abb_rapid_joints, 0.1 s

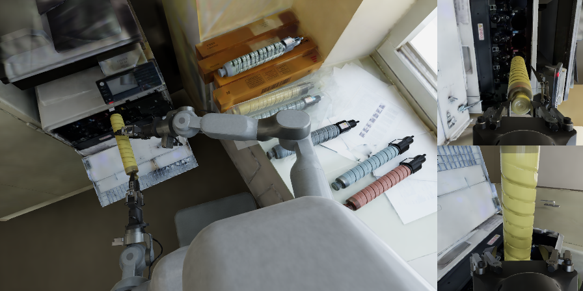R joints 10 74 -63 77 -29 11 -13, 550 288 19, 26 87 -43, -8 46 89, 76. L joints 112 -65 -37 -124 -110 -3 17, 370 267 17, 100 -9 0, 0 0 100, 33. Camera 113 3 839, 34 -9 -94, -26 -97 0
T_ROB_R: MoveAbsJ [9.8,73.8,-62.7,77.0,-29.4,11.0,-13.4], vmax, fine, tool0;
T_ROB_R: g_MoveTo 75.5;
T_ROB_L: MoveAbsJ [111.7,-65.5,-37.3,-123.8,-109.6,-2.6,16.9], vmax, fine, tool0;
T_ROB_L: g_MoveTo 33.1;

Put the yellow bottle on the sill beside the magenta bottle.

T_ROB_R: MoveAbsJ [9.4,75.1,-63.0,75.4,-29.6,11.2,-13.1], vmax, fine, tool0;
T_ROB_R: g_MoveTo 76.4;
T_ROB_L: g_MoveTo 0.0;
